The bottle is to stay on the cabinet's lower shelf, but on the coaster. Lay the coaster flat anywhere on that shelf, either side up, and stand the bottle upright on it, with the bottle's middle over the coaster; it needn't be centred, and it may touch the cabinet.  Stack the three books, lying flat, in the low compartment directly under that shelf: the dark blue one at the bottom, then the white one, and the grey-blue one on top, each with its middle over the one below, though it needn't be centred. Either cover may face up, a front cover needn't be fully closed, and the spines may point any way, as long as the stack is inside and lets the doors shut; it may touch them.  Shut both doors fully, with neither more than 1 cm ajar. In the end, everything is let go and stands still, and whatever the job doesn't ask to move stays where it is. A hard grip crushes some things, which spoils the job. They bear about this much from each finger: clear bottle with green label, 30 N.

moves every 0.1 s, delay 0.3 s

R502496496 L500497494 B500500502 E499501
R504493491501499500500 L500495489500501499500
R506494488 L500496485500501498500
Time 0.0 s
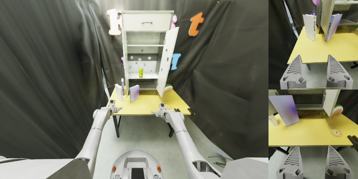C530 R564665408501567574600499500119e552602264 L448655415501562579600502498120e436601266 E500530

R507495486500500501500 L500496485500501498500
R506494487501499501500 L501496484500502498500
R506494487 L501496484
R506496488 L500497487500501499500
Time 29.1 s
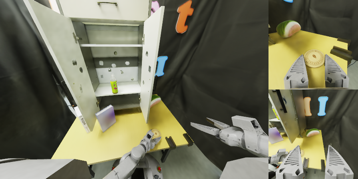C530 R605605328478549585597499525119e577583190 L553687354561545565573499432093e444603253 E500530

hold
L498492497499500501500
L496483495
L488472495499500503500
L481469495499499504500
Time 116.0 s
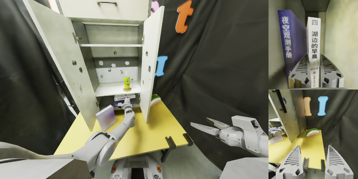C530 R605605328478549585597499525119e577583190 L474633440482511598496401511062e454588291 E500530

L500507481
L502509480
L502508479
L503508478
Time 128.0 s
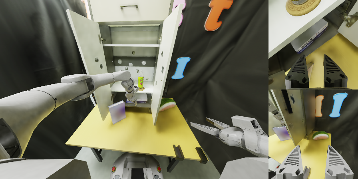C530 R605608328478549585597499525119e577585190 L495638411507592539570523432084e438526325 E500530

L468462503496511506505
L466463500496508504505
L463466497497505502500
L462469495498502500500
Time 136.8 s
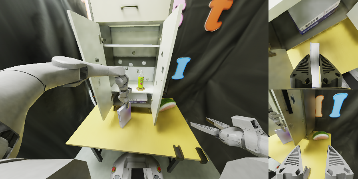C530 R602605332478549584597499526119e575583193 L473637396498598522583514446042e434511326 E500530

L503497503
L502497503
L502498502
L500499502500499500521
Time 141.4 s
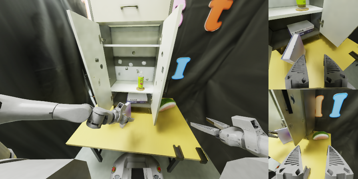C530 R602605332478549584597499526119e575583193 L486636361540568561584500445085e383529290 E500530

L479529487506500493500
L474526490506501493495
L472522492507504492495
L470520493506504493500
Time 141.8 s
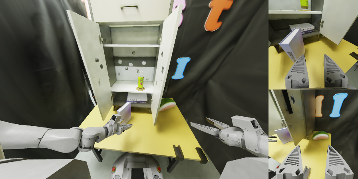C530 R602605332477549584597499526119e575583193 L481645357546557568584496446085e381538283 E500530

L469515498506506494500
L471511501506508495500
L472509504505506496500
L483506504503504498500
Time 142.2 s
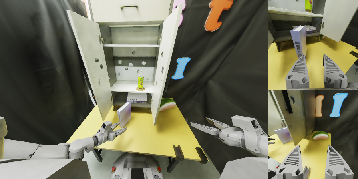C530 R602605332478549584597499526119e575583193 L471652355555545570580492441080e381545280 E500530

L490503507502504499500
L491501511502504498500
L491500512502504498500
L494501508501504499500
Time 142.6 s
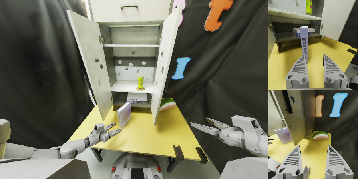C530 R602605332478549584597499526119e575583193 L461655356563538568575492435080e382549280 E500530

L496501507
L497501507501502500500
L497499506501502499500e506503510
L497500505501502499500e506504510
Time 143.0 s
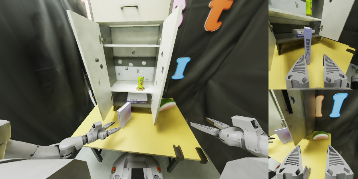C530 R602605332478549584597499526119e575583193 L458655360567536565572492431080e384550283 E500530

L499496510502502499500
L499497509502502499500
L499499505
hold
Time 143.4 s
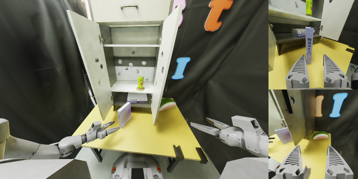C530 R602605332478549584597499526119e575583193 L456655361569534564570492429080e385552285 E500530

hold
hold
hold
hold
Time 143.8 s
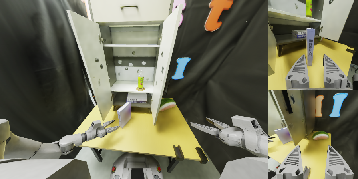C530 R602605332478549584597499526119e575583193 L456655363570533563569492428080e387552287 E500530

hold
L507500509
L513500518
L516500522
L515500523501500501500
L514500522
L513501521
L512501520
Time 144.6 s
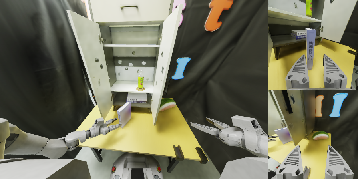C530 R602605332478549584597499526119e575583193 L461655369570533563569492428080e388553289 E500530

L511500518
L507500511
L505500510
L504501511
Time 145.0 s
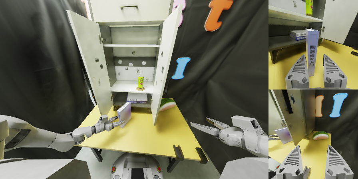C530 R602605332478549584597499526119e575583193 L467655377570533563569493428080e392554294 E500530

L505500511
L503501507
L502500506
L502500506
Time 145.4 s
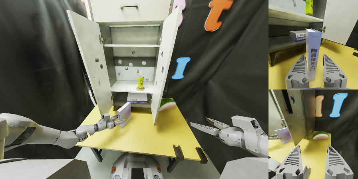C530 R602605332478549584597499526119e575583193 L469655380570533564569493428080e393554296 E500530

L503500506
L503501506
L503501506
L503500505
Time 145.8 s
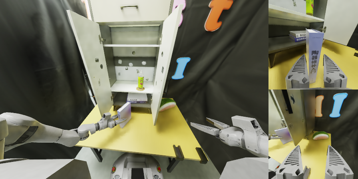C530 R602605332478549584597499526119e575583193 L470655382570533564569493428080e394555297 E500530

L501500503500500500460
L500500502500500500460
L500501501500500500460
L501501499500500500460
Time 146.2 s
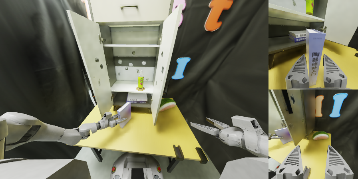C530 R602605332477549584597499526119e575583193 L471655384570533564569493428060e395555297 E500530

L501501499500500500460
L501501499500500500460
hold
hold
